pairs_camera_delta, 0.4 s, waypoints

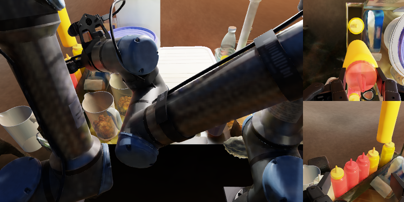R -229 -131 585, -68 -14 72, 66 -54 52, 88. L -365 -376 722, 4 72 69, 100 -3 -2, 46. Camera 628, -3 -72 -69

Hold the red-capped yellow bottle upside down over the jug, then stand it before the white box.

R: position x=+0 y=+0 z=+0 rotation rx=+0.1 ry=-0.1 rz=+0.0 | L: position x=+60 y=+95 z=-116 rotation rx=-0.8 ry=-15.2 rz=-14.7 grip=-40
